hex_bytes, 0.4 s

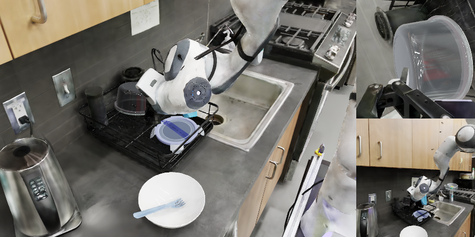R -114 544 810, -45 54 71, 9 82 -57, 84. Camera 726, 0 60 80, 100 0 0

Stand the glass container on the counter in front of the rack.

80B7F97CB7E78207FB81F
